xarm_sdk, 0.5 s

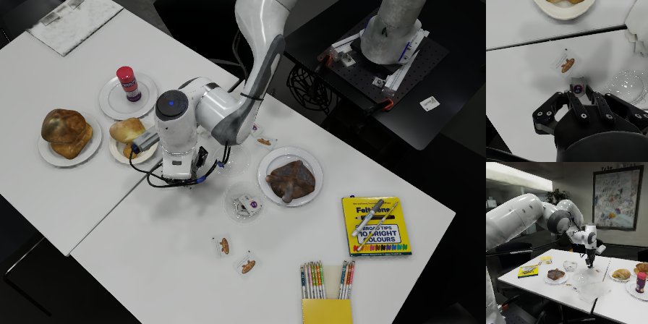R 751 -99 47, 3 0 -100, -100 4 -3, 36. Camera 960 333 1037, -32 -33 -89, -72 70 0
arm.set_servo_cartesian([751.0, -99.4, 47.0, -178.4, -0.2, -92.3])
arm.set_gripper_position(346)

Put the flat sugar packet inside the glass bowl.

arm.set_servo_cartesian([696.1, 48.8, 94.8, -180.1, 0.1, -103.4])
arm.set_gripper_position(0)
